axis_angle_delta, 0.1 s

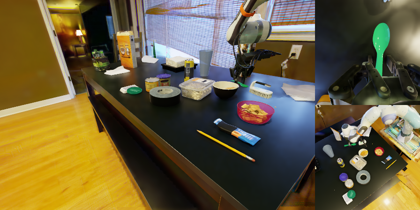R 556 -393 15, -2 0 -100, 52 85 -1, 38. Camera 170 510 324, 72 -54 -45, -62 -78 -6

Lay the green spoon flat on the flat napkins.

position: 0.3 0.0 -0.1; rotation: 0.26 -0.93 -0.25 0.8; gripper: 3.8
